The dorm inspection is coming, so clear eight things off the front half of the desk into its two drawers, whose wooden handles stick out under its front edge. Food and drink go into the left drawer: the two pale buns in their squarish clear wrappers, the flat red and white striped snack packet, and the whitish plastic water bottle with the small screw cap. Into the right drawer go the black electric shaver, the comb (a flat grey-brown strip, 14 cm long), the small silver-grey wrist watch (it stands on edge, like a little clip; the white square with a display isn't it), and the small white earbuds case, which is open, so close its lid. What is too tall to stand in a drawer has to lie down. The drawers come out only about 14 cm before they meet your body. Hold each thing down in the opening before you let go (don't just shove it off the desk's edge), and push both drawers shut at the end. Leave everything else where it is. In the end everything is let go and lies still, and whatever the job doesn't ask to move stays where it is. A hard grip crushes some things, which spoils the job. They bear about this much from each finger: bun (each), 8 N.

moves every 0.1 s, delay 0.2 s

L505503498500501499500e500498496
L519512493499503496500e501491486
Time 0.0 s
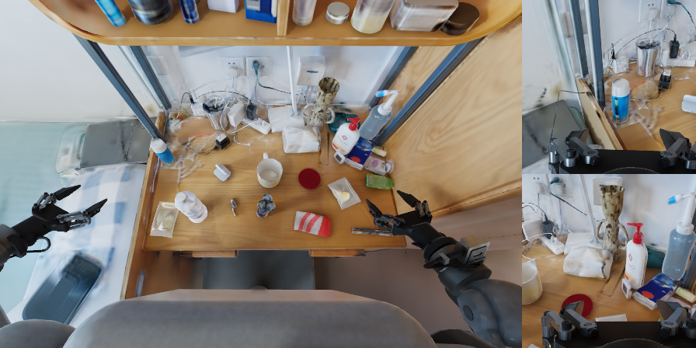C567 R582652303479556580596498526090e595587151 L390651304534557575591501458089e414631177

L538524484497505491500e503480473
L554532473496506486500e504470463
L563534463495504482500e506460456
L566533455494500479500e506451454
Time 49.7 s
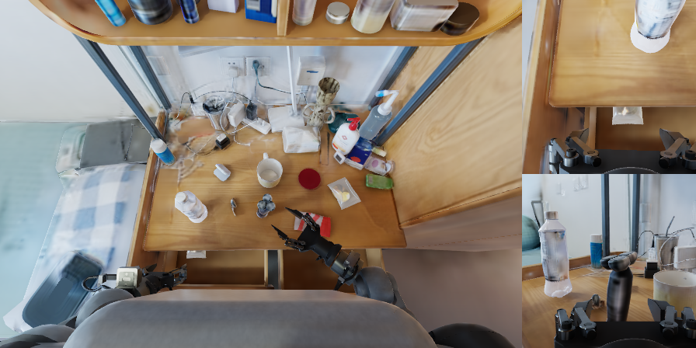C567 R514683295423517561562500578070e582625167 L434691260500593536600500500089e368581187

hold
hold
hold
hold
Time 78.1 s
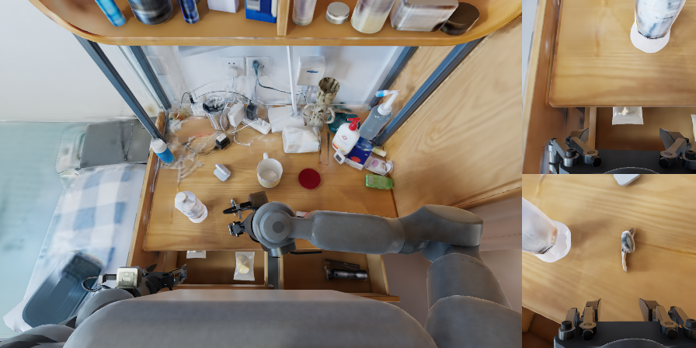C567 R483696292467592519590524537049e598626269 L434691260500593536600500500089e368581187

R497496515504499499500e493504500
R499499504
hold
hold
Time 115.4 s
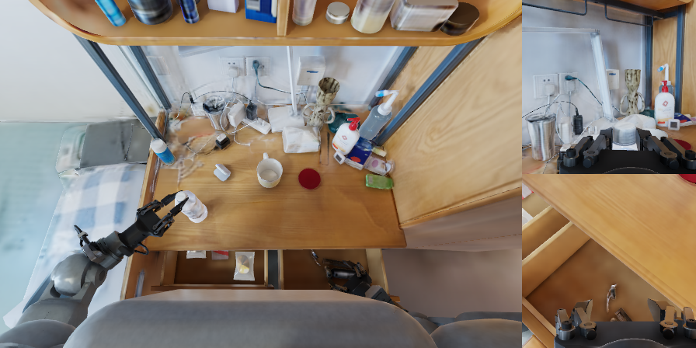C567 R560703257478587544575486564070e640570229 L449656303570508571571501429029e396612170

L499487499
L498481486
L498479473
L499486475
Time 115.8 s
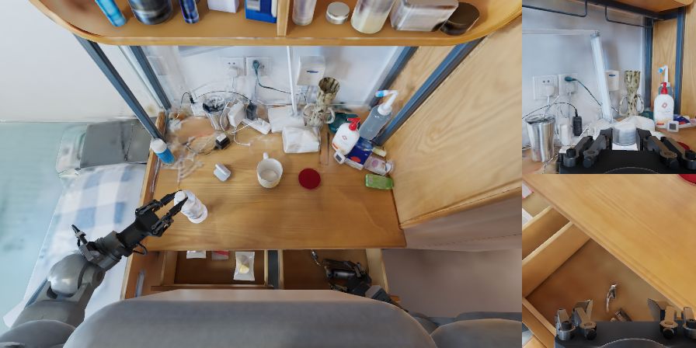C567 R560703257478587544575486564070e640570229 L449653302570508571571500429029e396610168

L500492485
L500494491
L500495492
L499496494
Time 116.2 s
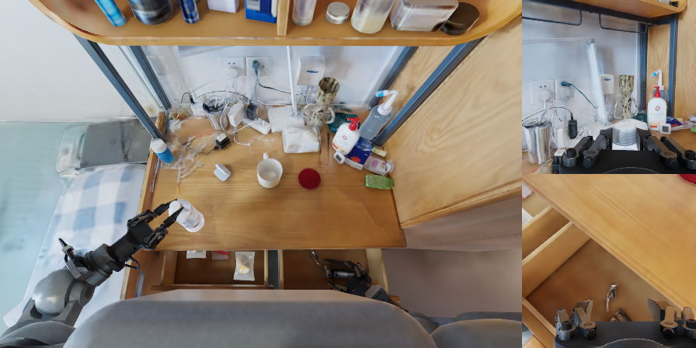C567 R560703257478587544575486564070e640570229 L448648294570508571571500429029e398603162

L499497495
L499497495
L500497495
L500497495
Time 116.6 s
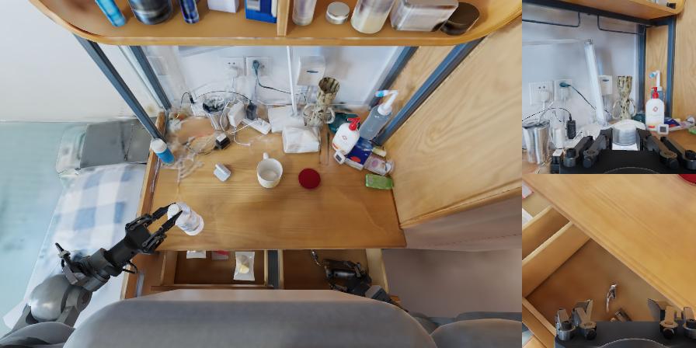C567 R560703257478587544575486564070e640570229 L448647291570508571571500429029e399600160

L500497497
L499498499
hold
hold
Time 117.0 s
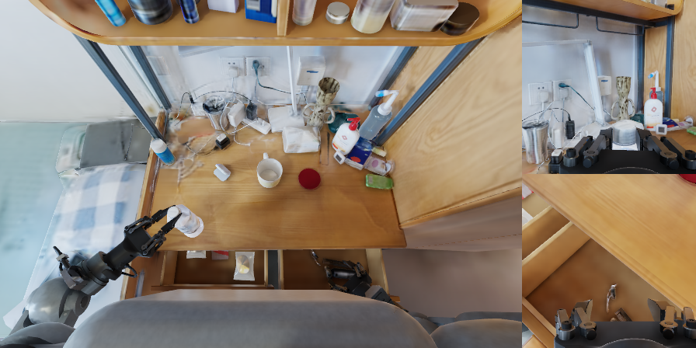C567 R560703257478587544575486564070e640570229 L448646290570508571571500429029e399599159

hold
L503500496500503501490e497500502
L511501485500512503490e489498507
L519503472499522506490e478495514
L519506461498529508490e471493520
L514508451497533510490e468491524
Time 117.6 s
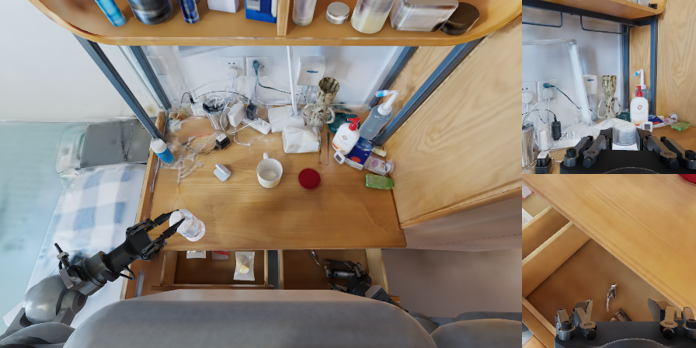C567 R560703257478587544575486564070e640570229 L453647283581511557558502418029e395598162

L504509448496534510490e469490526
L496508451496531510490e472490525
L490506462496524508490e478492521
L491503477497515505490e487494514
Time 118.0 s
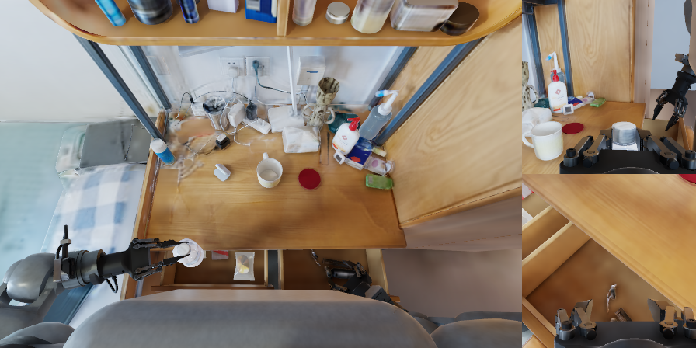C567 R560703257478587544575486564070e640570229 L458649264596523518518502402029e385595169

L495502493499506502490e495498506
hold
hold
hold
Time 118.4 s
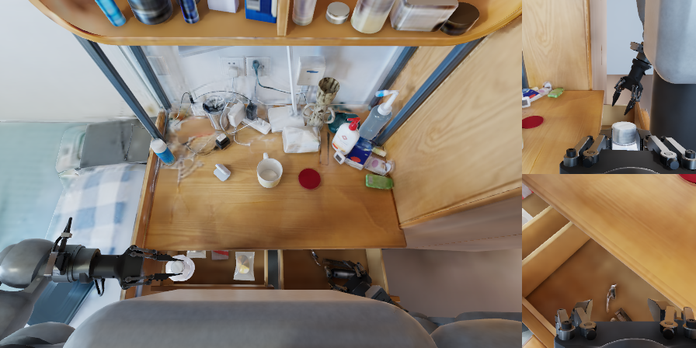C567 R560703257478587544575486564070e640570229 L455651256596529499499500400029e380593175

hold
L502515500500500504490
L504530499500500508490
L505527499500499507490e488490511
L506527500500499506490e486489514
L506533496499501508490
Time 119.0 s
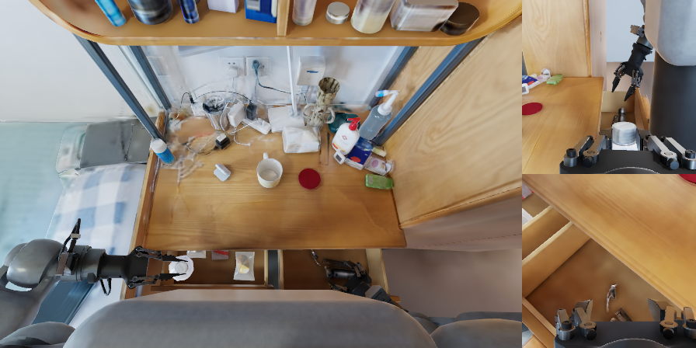C567 R560703257478587544575486564070e640570229 L456659257593537501501501400029e379593176

L507535498499500508490
L507534501500500508490
L508535500500500508490
L508534500500500508490
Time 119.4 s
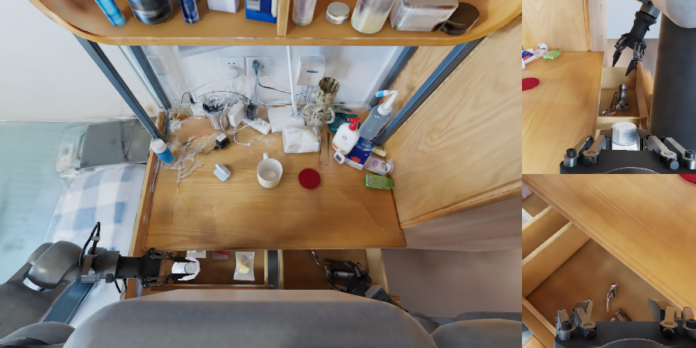C567 R560703257478587544575486564070e640570229 L458672256588547500500500400029e376593180

L509534500500500510490
L510534501500499512490
L510521501500499507490
L511521500500500509490
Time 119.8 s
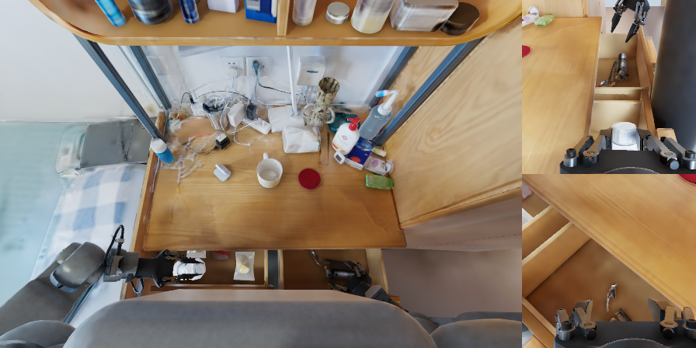C567 R560703257478587544575486564070e640570229 L460687256580560500500500400029e377598182

L510530501500500515490
L516530501500500516490
L517529502501500516490
L517530502501501516490
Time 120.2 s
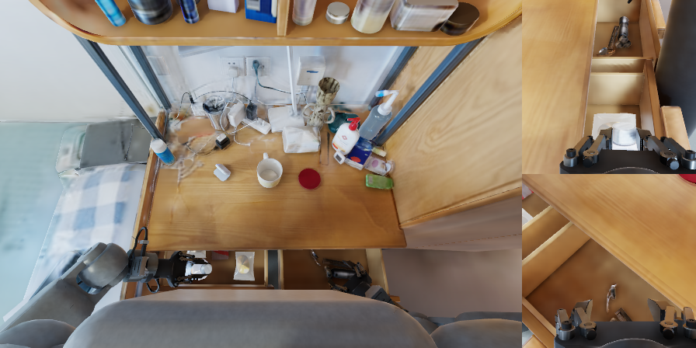C567 R560703257478587544575486564070e640570229 L464701256565576500500499400029e380606185

L517530501500501515490
L515530500500500515490
L513531499500500516490
L512531498500500516490
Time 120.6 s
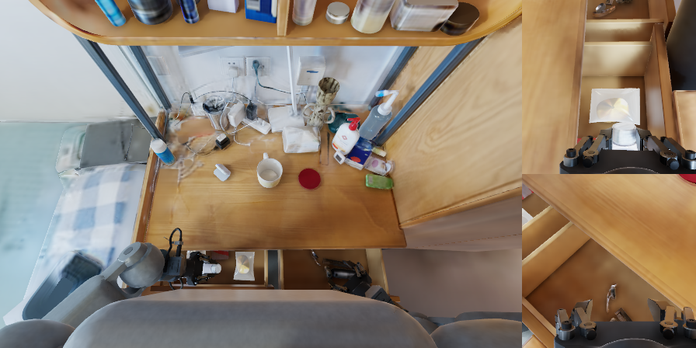C567 R560703257478587544575486564070e640570229 L468713256546589500500500400029e385617189

L510532500500500516490e536535507
L509533499499501516490e542535504
L509533498499500516490
L507531499500500516490
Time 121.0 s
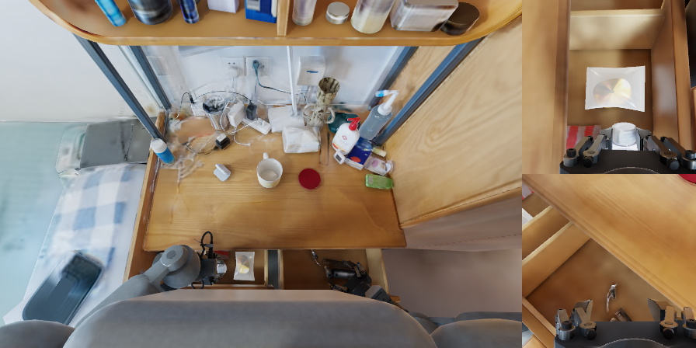C567 R560703257478587544575486564070e640570229 L471727256523597500500501400029e397630193

L507530498499500515490e546524500
L506523498499500510490e543517491
L504516495499499505490
L497509497500499503514
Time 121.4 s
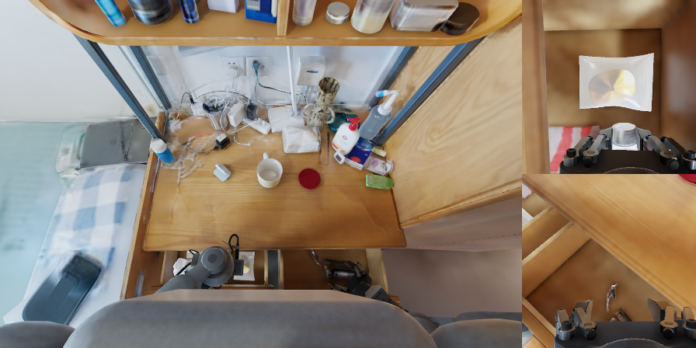C567 R560703257478587544575486564070e640570229 L473739257501600501499501400029e412640195

L500503499500500501513e508501495
L501500500500500500511e506500496
hold
hold
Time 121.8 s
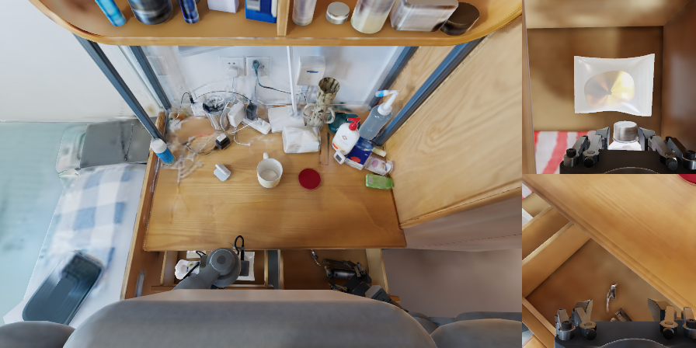C567 R560703257478587544575486564070e640570229 L473742256497600501499501400038e418642193

hold
hold
L498487500500500497500
L497474501500500494500
L494458503500500489500e491483472
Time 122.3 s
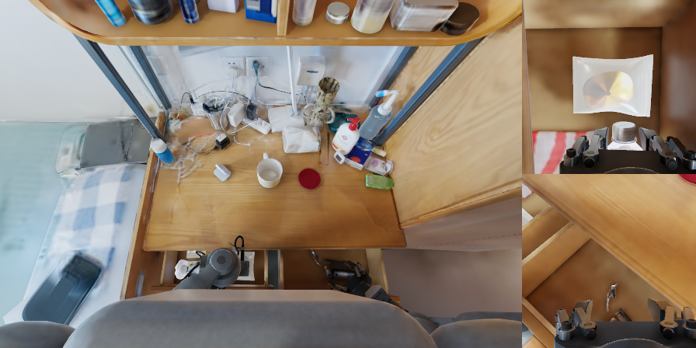C567 R560703257478587544575486564070e640570229 L473741255498600500500500400040e418641192

L493448503501500485500e490477465
L486447501501499482500
L479451501501500482500
L474454500502499483467
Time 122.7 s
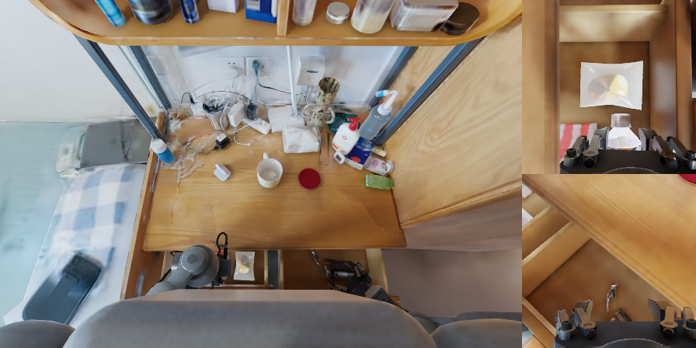C567 R560703257478587544575486564070e640570229 L471724255516599499499499400040e412634183

L476455498502499484467
L476457485501494489477
L477459475501489494495
L483462466501489496500e504437451
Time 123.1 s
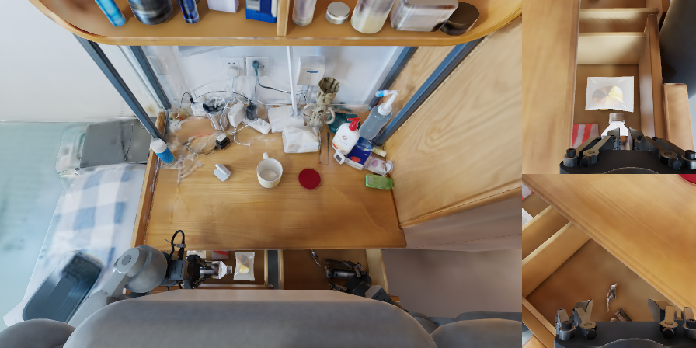C567 R560703257478587544575486564070e640570229 L463706253540592500502500400009e401618172

L485464469501489497500e512436456
L492479481500494498500
L497493494
hold
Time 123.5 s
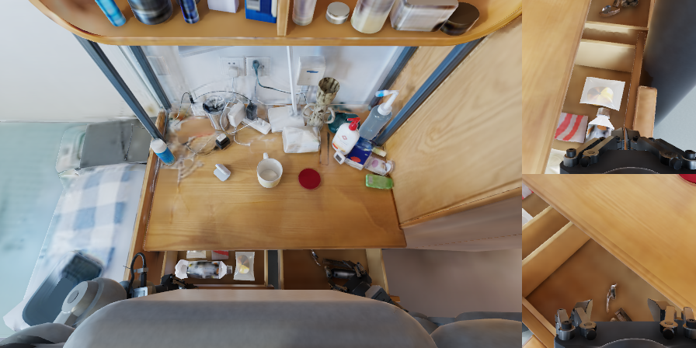C567 R560703257478587544575486564070e640570229 L456692242545589508517500401005e402597156

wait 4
L500505498500498498500e505498496
L499517491501491494500e519492486
L494532479501482490500e537483475
L487539466501474488500e549476471
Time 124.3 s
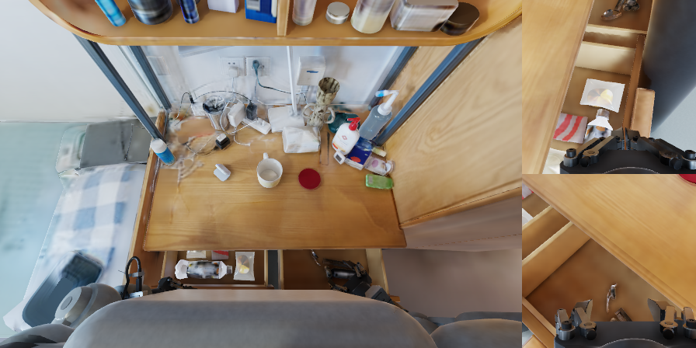C567 R560703257478587544575486564070e640570229 L457692242548587511520501402005e406593152

L478536459502469490500e552471473
L474528457501470494500e546472480
L479517466500480497500e530481488
L490508482499492499500e512492496
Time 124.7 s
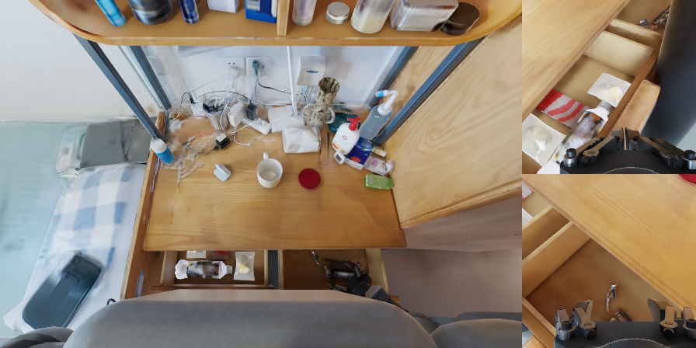C567 R560703257478587544575486564070e640570229 L451703232553578535554501416005e423585143

L496503495
hold
hold
hold
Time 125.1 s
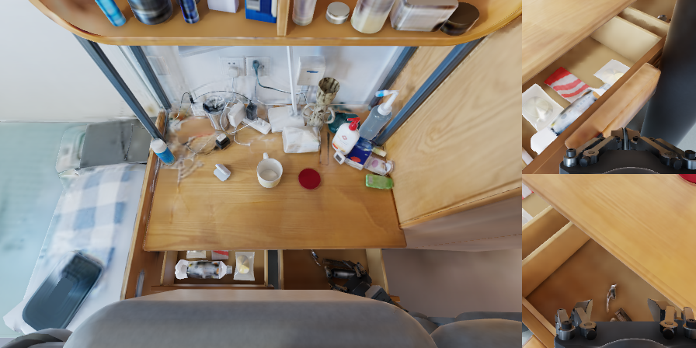C567 R560703257478587544575486564070e640570229 L448706225550577541564500423005e429582140

L500516501
L500531502
L501529503e477518510
L501522514e471517512
L502519523
L503511535
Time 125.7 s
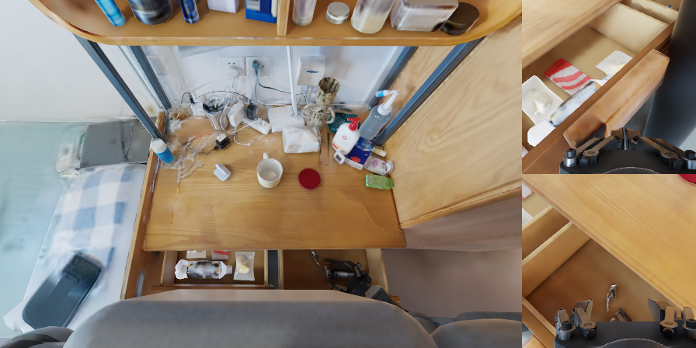C567 R560703257478587544575486564070e640570229 L447715227549577541564500423005e425589143

L502503538
L501498531e486513510
L502497533e485513511
L502499534
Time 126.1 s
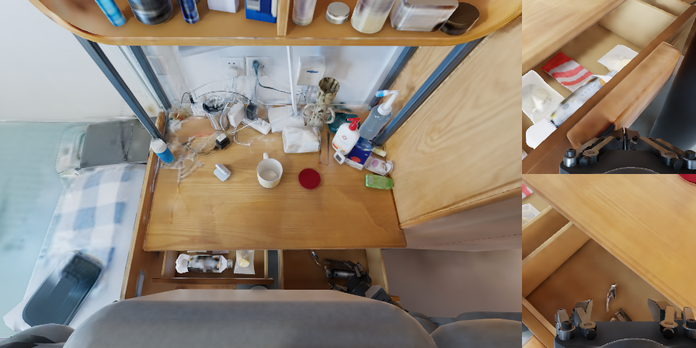C567 R560703257478587544575486564070e640570229 L447720238549578540564499423004e420598148

L503497530
L502496533
L502498534
L501498530
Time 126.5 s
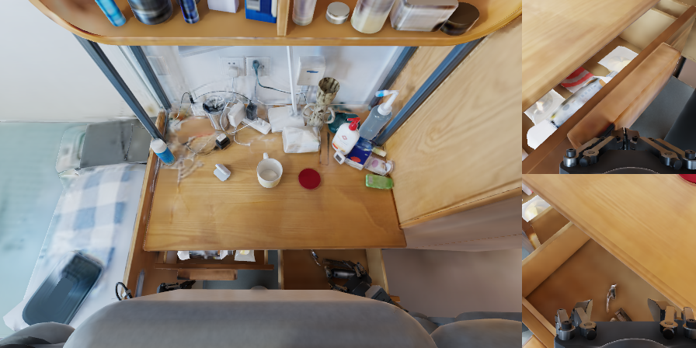C567 R560703257478587544575486564070e640570229 L447720248549577540564499423004e416604152

L501497529
L501499528
L502498527
L501497522
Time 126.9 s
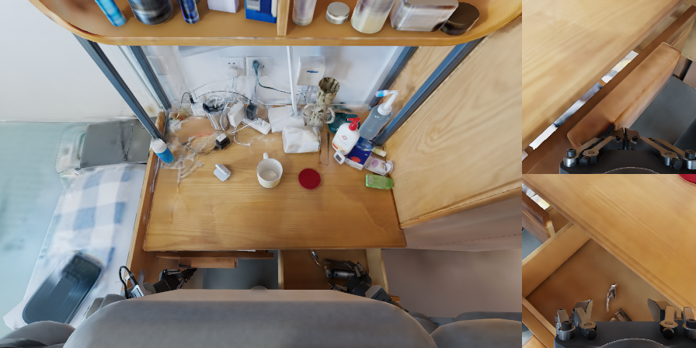C567 R560703257478587544575486564070e640570229 L447720258549578539564498423004e414610156

L502499515
L502499515
L501499511
L501498506
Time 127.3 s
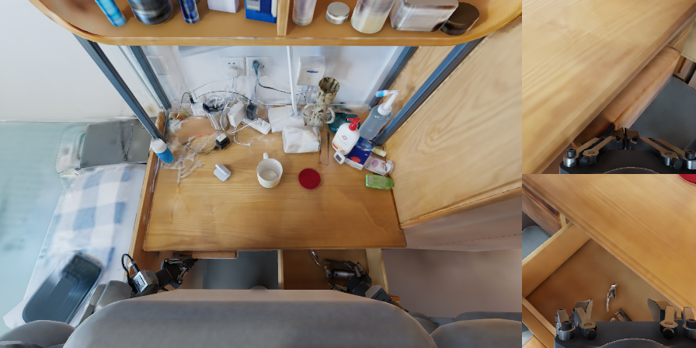C567 R560703257478587544575486564070e640570229 L447719265549577540564499423004e413614160

L501495495
L500493483
L495479474501500500540
L490465473500500500540
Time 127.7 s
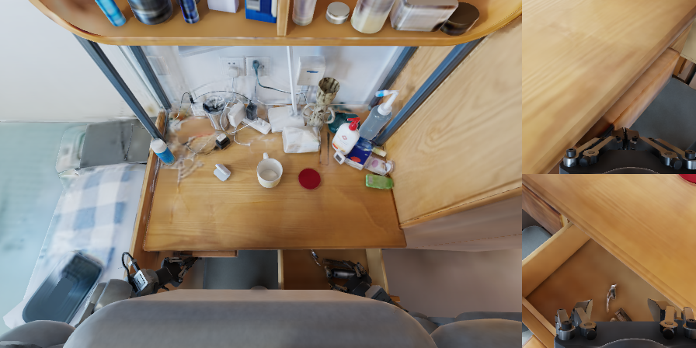C567 R560703257478587544575486564070e640570229 L447719264549577540564499423004e413613159

L488458478500500501540
L489458480500501501540
L495475489501501500540
L499491497501501500532
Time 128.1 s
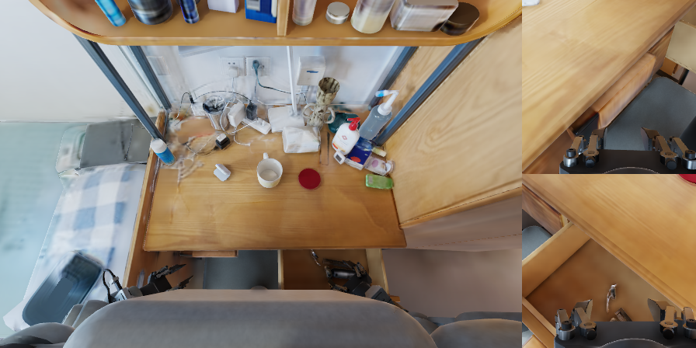C567 R560703257478587544575486564070e640570229 L443706254549577541564499424051e413600151

L501499500500500500517
L500500500500500500506
L500500500
hold
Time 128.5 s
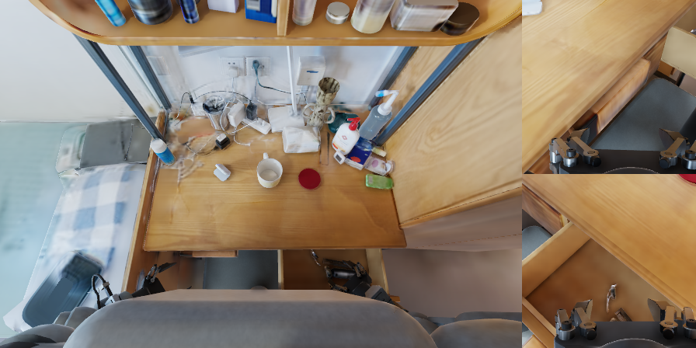C567 R560703257478587544575486564070e640570229 L442702253549577541564500423088e413595149

hold
R494499507501499502500e500503501
R476497527505498505500e499516506
R451493554512498510500e496535513
R425483578517499515500e491554519
R408470589519500520500e484566521
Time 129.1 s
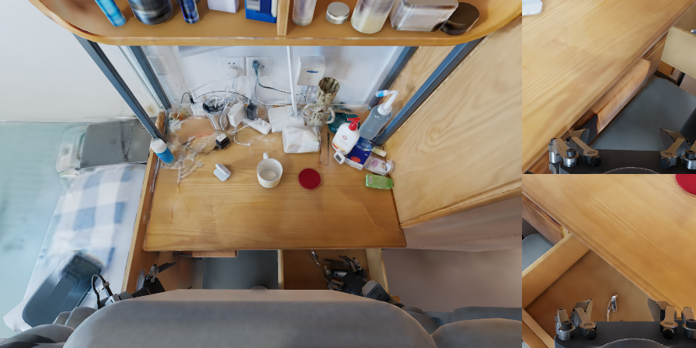C567 R555702264474584548575487565070e639575230 L442702253549577541564500423089e413595149

R399452597521503523500e476572520
R402437597521506525500e468575518
R412426591520508526500e462572514
R431423581517510525500e459565510
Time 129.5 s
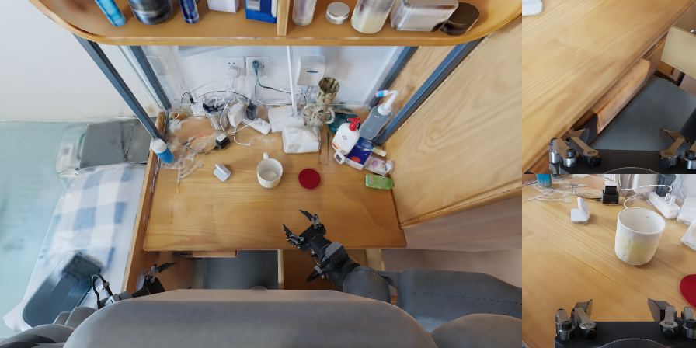C567 R516684306455554571581491558070e631601238 L442702253549577541564500423089e413595149

R451429568513511522500e460555506
R469443551509510518500e466541503
R483465531504506511500e477525502
R493486512501503505500e490511500
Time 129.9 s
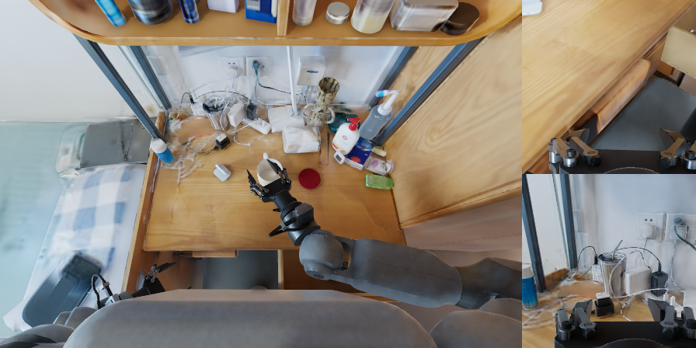C567 R497659331454527584588504547070e619620241 L442702253549577541564500423089e413595149

R498497503
hold
hold
hold
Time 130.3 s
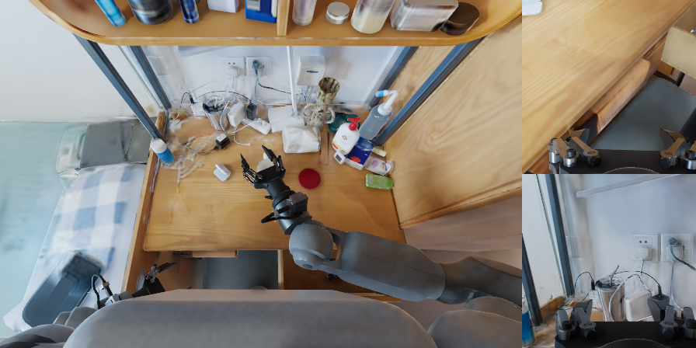C567 R494653337455522587589509544070e613626243 L442702253549577541564500423089e413595149

hold
R496509500498500498500e496503505
R484531500493500494500e484510519
R466554498487499488500e467516539
R450566493485496481500e450517559
R441561489488491474500e437510573
R444549491494487467500e429497579
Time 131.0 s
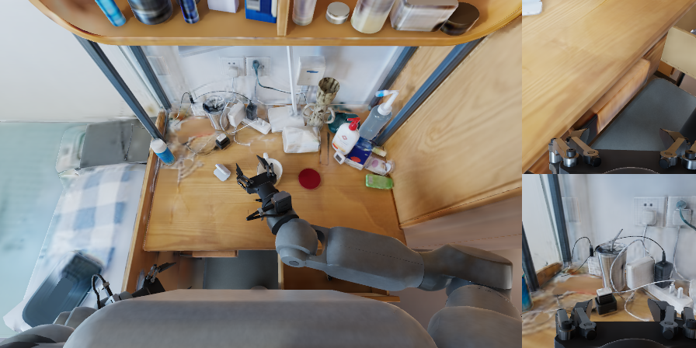C567 R488672335460541582590503543070e605629252 L442702253549577541564500423089e413595149

R454530500502485464500e427484577
R466511510508484465500e432474567
R477498516511487471500e444472551
R486492516509491482500e464479531
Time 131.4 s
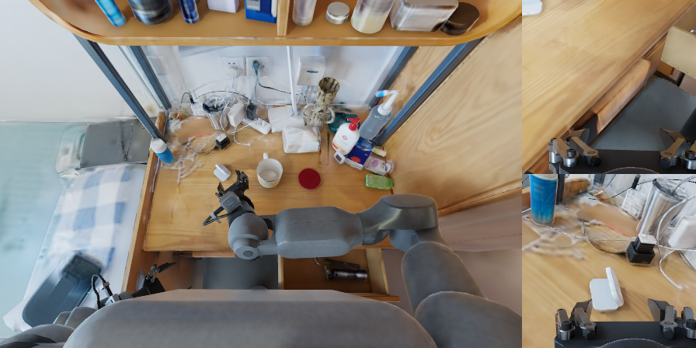C567 R472692332474564573575466557070e581628279 L442702253549577541564500423089e413595149

R492494508505496492500e484489514
R498497504
hold
hold
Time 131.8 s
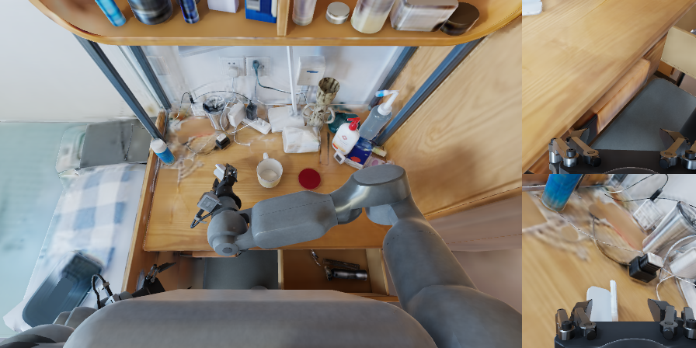C567 R467691336481561577559445559070e568621291 L442702253549577541564500423089e413595149

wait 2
R500508506498500506500
R500517511497501513500
R506523515498502508500
R506525512e498497503
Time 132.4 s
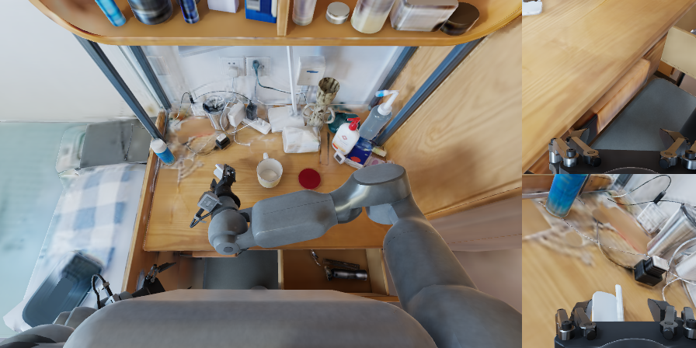C567 R465692337476561575563450560070e568621291 L442702253549577541564500423089e413595149

R501519505e493498504
R498511502
R497506498500500500496
R496504496
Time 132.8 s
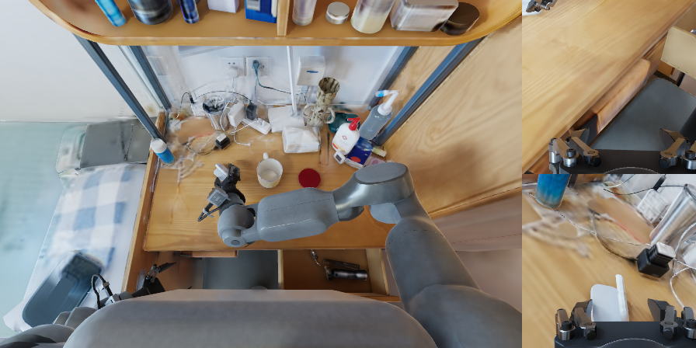C567 R467700341475561575566454559070e569620291 L442702253549577541564500423089e413595149

R495503494500500500487
R496503494500500500489
R496503494500499500483
R496503494500500500488
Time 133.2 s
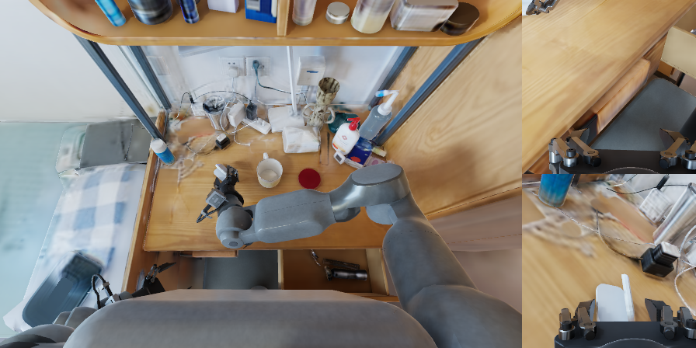C567 R466702340476561575566453559061e567621291 L442702253549577541564500423089e413595149

R496504495500500500483
R495504494499500501489
R495504494499500501483
R495504494500500500488
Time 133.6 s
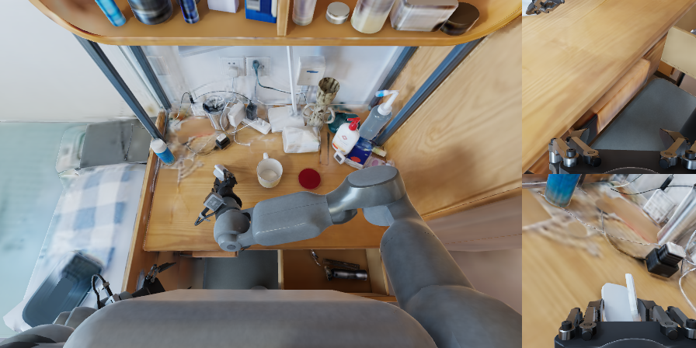C567 R465702338475561575566453559042e566622290 L442702253549577541564500423089e413595149

R497503495500500500488
R498502497500499500493
hold
R500502498
